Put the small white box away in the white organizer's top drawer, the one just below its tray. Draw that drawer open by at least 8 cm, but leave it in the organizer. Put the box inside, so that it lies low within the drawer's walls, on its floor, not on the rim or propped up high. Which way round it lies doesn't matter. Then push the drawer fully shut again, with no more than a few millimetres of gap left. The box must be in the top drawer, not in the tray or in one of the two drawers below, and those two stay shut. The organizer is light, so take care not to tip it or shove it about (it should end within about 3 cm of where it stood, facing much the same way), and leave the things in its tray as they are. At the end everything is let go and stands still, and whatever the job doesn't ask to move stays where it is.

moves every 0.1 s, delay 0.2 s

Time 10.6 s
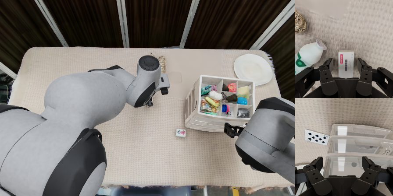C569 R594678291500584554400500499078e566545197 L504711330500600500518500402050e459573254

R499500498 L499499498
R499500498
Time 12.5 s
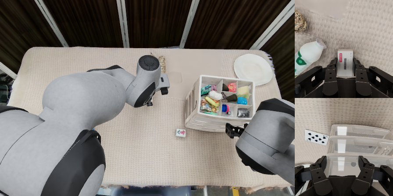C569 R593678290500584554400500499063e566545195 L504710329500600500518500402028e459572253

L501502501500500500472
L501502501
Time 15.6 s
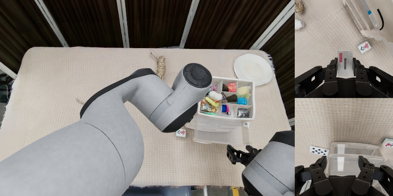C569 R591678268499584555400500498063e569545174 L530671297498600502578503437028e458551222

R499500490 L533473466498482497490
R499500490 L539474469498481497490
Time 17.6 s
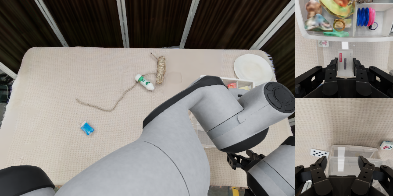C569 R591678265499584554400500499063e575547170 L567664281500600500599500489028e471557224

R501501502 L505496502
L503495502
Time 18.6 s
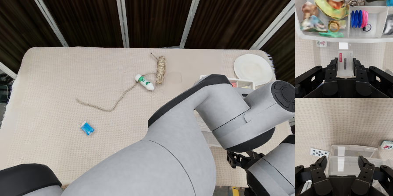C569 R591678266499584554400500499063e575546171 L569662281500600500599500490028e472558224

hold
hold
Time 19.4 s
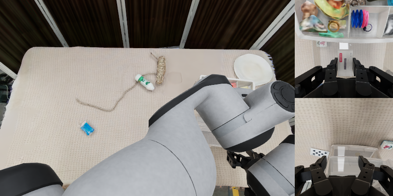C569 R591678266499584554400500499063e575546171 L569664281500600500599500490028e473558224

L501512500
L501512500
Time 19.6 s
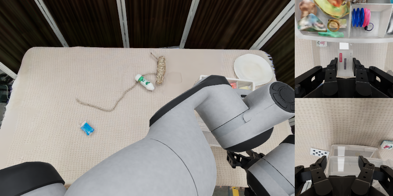C569 R591678266499584554400500499063e575546171 L569665281499600499599501490028e473559225

L500512500
L500512500
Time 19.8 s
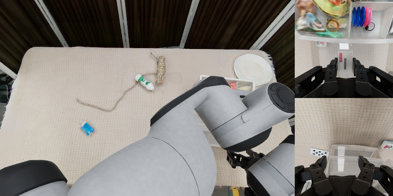C569 R591678266499584554400500499063e575546171 L569667281499600499599501490028e474559225

L499510500
L498511499
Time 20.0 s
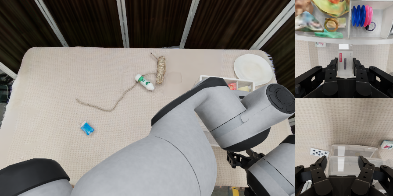C569 R591678266499584554400500499063e575546171 L569668281499600499599501490028e474560226

L498511499
L498511499
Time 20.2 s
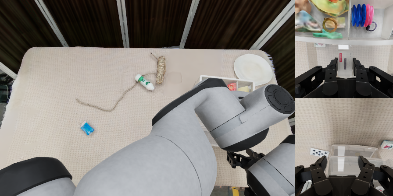C569 R591678266499584554400500499063e575546171 L569669281499600499599501490028e475560226

L497512499
L497512499
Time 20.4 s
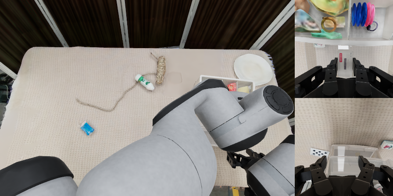C569 R591678266499584554400500499063e575546171 L570671281499600499599500490028e475560226

L497512499
L497512499
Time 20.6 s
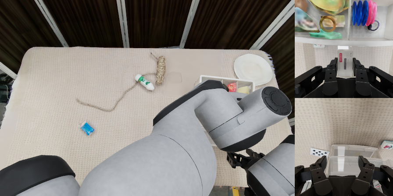C569 R591678266499584554400500499063e575546171 L569672281499600499599500490028e475561227

L498512499
L498512499
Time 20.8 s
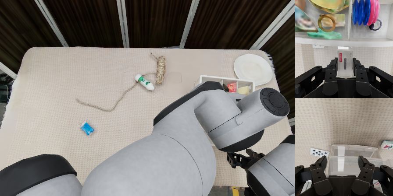C569 R591678266499584554400500499063e575546171 L569674281499600499599500490028e476561227

L498511500
L497509500
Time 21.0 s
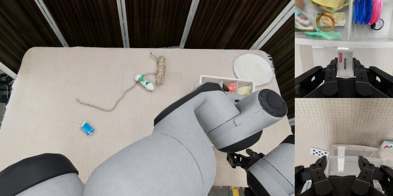C569 R591678266499584554400500499063e575546171 L569675280499600499599500490028e476562227

L497508500
L497505500
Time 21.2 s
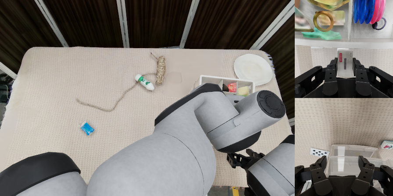C569 R591678266499584554400500499063e575546171 L570676281499600499599500490028e477562228

L497503499
L497502499
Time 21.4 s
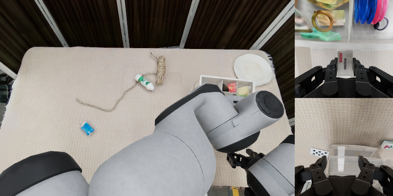C569 R591678266499584554400500499063e575546171 L569677281499600499599500490028e477562228

L497502499
L497502499
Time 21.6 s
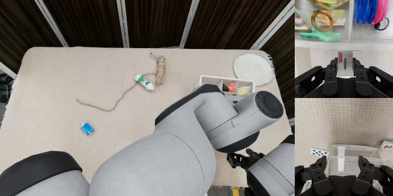C569 R591678266499584554400500499063e575546171 L569677281499600499599500490028e477562228

L497502499
L500500500500500500490
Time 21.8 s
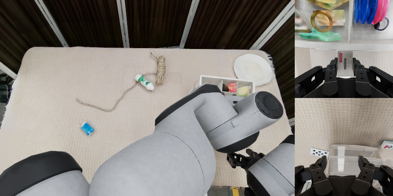C569 R591678266499584554400500499063e575546171 L570677281500600499599500490028e477562228

hold
hold
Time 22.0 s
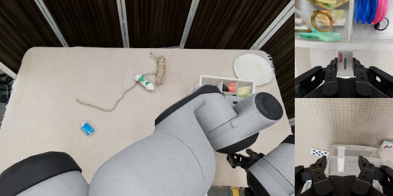C569 R591678266499584554400500499063e575546171 L570677281500600500599500490028e477562228

hold
R500500499500500500522 L500500500500500500515
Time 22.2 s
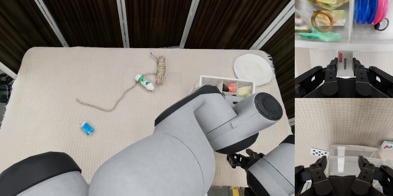C569 R591678266499584554400500499063e574546171 L570677281500600500599500490028e477562228

R500500499500500500522 L500500500500500500515
R500500499500500500522 L500500500500500500515
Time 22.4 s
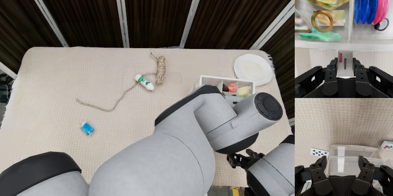C569 R591678266499584554400500499063e574546171 L570677281500600500599500490028e477562228

R500500499500500500518 L500500500500500500508
R497498502
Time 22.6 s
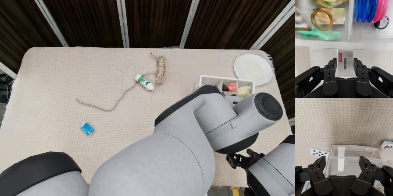C569 R591678265500584554400500500081e574546172 L570678281500600500599500490043e477562228

R496496503
R496495504
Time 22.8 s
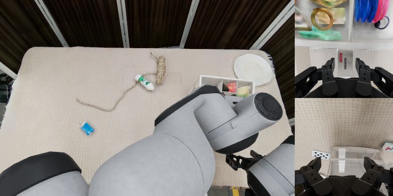C569 R592679264500585553400500501085e574546172 L570678281500600500599500490043e477562228

R496495504
R496495504
R496495504
R497495503
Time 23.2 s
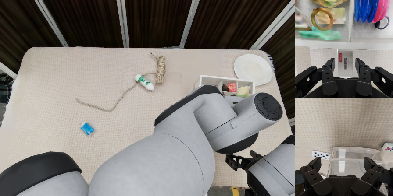C569 R591679264500585553400500500085e574546172 L570678281500600500599500490043e477562228

R499495503
R500495502
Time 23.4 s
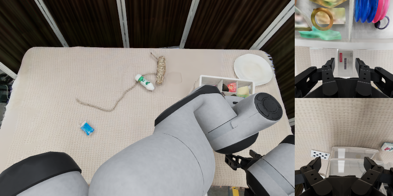C569 R591679265500585553400500499085e574546172 L570678281500600500599500490043e477562228

R501496501
R501497500 L500489500
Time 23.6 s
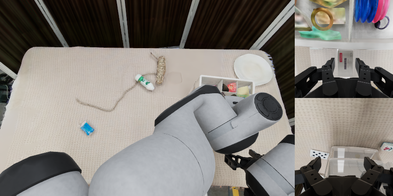C569 R590679265499584554400500499085e574546172 L570678281500600500599500490043e477562228

R501499499 L500478500
R502500498 L500463500
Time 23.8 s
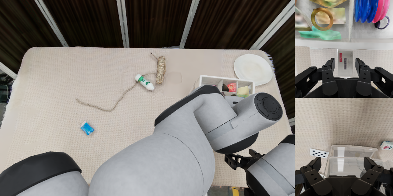C569 R590678266499584554400500499085e575546171 L570677281500600500599500490043e477562228

R502501497 L499451500
R502502497 L499452498
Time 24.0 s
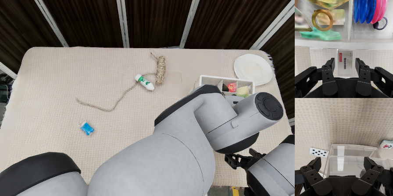C569 R590677266499584555400500499085e575546171 L570675281500600500599500490043e476561227

R501502497 L492452499
R501501498 L485455499
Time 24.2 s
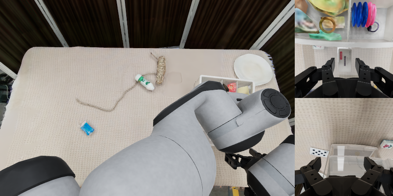C569 R590678266499584555400499499085e575546171 L570668282500600502600500490043e474560225

R501501498 L484463499
R501501503 L474468503497501500500
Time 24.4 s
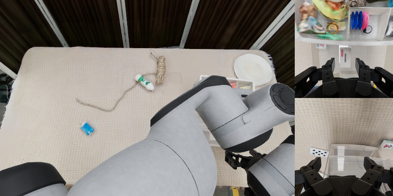C569 R591678266499584555400500499085e575546171 L569662282500600503600501490043e472558223

R501501508 L465474505496501499500
R501501513e504498517 L458478506496502499500
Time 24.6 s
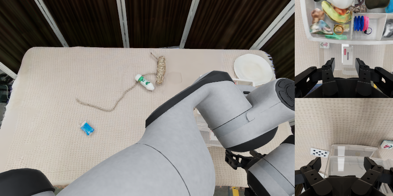C569 R591678266500584554400500499085e575546171 L566657283499600503600501491043e470556222

R502501519e504498524 L452480506496502499500
R503502525 L449480504496502499500
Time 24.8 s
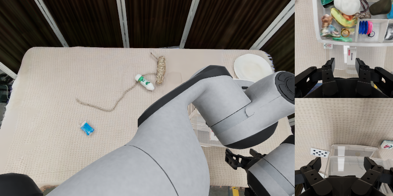C569 R591677266499584555400500499085e575547171 L562653286499600503600501491043e467554221

R504503527 L450480502496502498500
R505504529 L451480501496502498500
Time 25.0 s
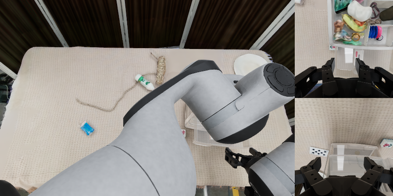C569 R590677268498583556400498499085e577547172 L555651289498600503600502492043e464552219

R505506531498500498500 L451480501496502498500
R505507531497501498500 L452481500496502498500
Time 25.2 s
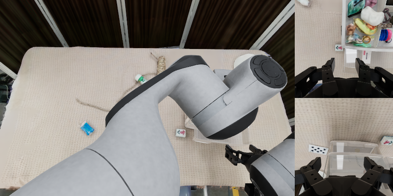C569 R591676271498583556400499498085e577547173 L548649291498600503600502492043e460550217

R505508532497501499500 L454481500496502498500
R505509532 L458483499496502498500
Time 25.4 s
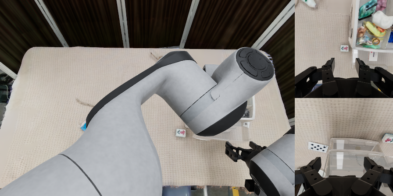C569 R591676274498583556400499498085e577546176 L541646293498600503600502492043e456549214

R505509530 L464485498497503498500
R504509525 L475488495497503498500
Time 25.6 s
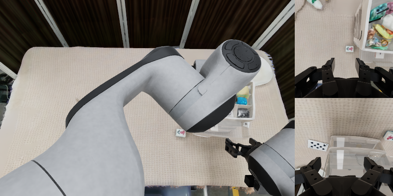C569 R591676277498583556400499498085e577546180 L535644294498600502600502492043e454548212

R504509525 L480491494497503497500
R504509525 L484492493496502497500
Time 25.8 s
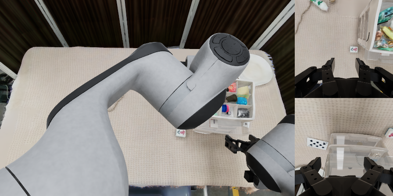C569 R592676280498583555400499499085e577546183 L530642296498600503600503492043e451547211

R504509524 L486493493496502497500
R504509523 L489494493496502498500
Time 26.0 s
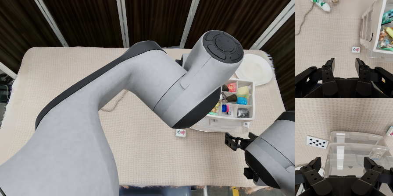C569 R592676282498583555400499499085e576546185 L528641296498600503600502492043e450547210

R504508522 L493495492496503498500
R504508519 L496496491497503498500
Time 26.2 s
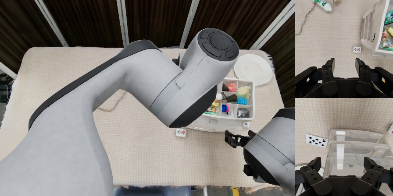C569 R592676284498583555400499499085e576546187 L526641296498600503600502492043e450546209

R503508518 L498497491497503497500
R503508518 L498497492497502497500
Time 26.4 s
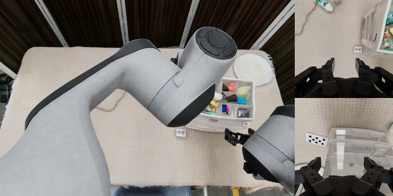C569 R592676285498583555400499499085e575545188 L526641296498600502600503492043e449546209

R503508518 L498497492497502497500
R503508518 L497496493498502498500
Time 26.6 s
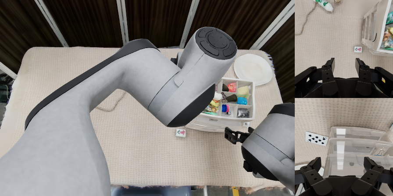C569 R592676286498583555400499499085e575545189 L526641296498600502600502492043e449546209

R503509516 L497497495
R502509513 L499498496
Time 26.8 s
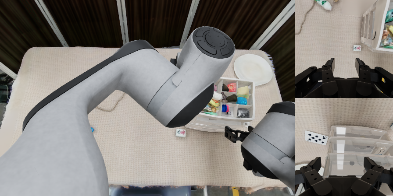C569 R593676288498583555400499499085e574545190 L526640295499600501600501491043e449546208

R502509511 L501500498
R502508510
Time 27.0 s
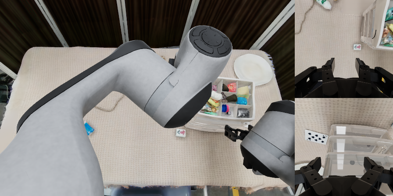C569 R593676288498583555400499499085e574545191 L525640294500600500599500490043e448546207

R501508510 L501501501
R501508510 L501501502
